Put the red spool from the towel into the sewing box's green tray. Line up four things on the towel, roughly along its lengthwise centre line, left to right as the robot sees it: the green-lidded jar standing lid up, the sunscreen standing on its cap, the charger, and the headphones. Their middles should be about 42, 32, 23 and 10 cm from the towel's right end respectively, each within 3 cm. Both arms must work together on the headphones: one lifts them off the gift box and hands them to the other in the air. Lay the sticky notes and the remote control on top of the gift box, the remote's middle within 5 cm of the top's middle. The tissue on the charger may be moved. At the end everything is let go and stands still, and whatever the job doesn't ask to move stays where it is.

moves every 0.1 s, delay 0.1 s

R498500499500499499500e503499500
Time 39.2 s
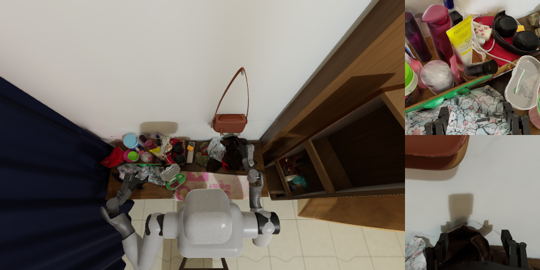C568 R557778351483526595599501517072e573769207 L397783296532558575593497463072e423753182

R491499498501496498500e511498499
R481499494501492496500e522495499
R471501489501488494500e533491499
R463505483501484492500e542486499
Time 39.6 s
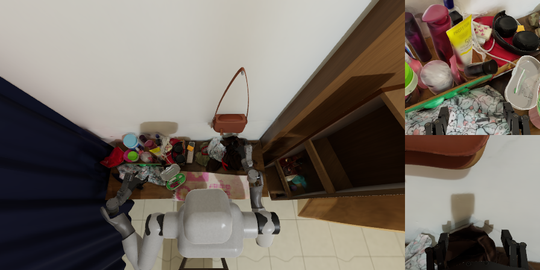C568 R552777349477525594597497524072e579767207 L397783296532558575593497463072e423753182

R458511474500481491500e549480501
R455519464498479490500e553474503
R456527454495478490500e555468506
R460534443493477490500e555461509
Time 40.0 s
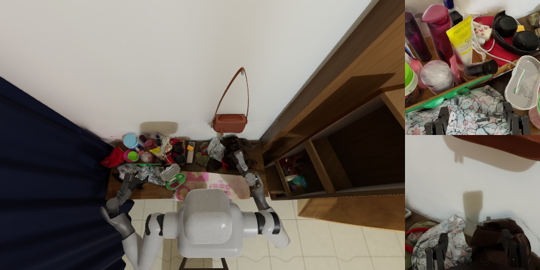C568 R535782338457530585586486549072e598758208 L397783296532558575593497463072e423753182

R468539433491477491500e553455512
R479543426489478491500e548451515
R491544422487480491500e542449518
R501542420485482491500e536448520
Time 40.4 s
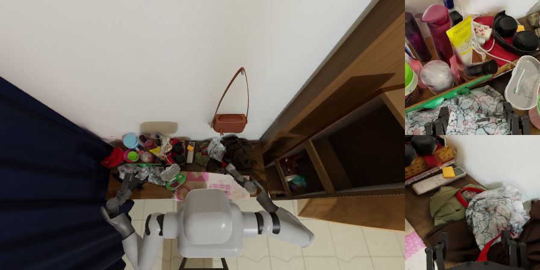C568 R524797311438546564565484574072e618741213 L397783296532558575593497463072e423753182

R510538422485485491500e529449521
R518531428486488492500e522453521
R521525437487490493500e516458519
R522519448489492494500e511465517
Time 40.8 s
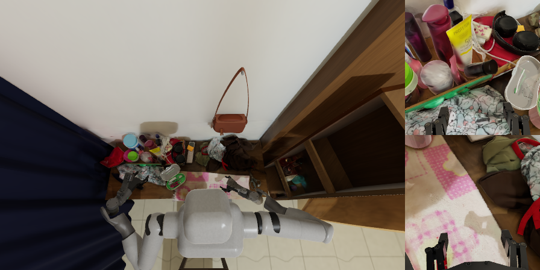C568 R530812279434565538546495589072e629721222 L397783296532558575593497463072e423753182

R518512462492495495500e507474513
R512507477495498496500e504484508
R504502490e501493504
R501501497
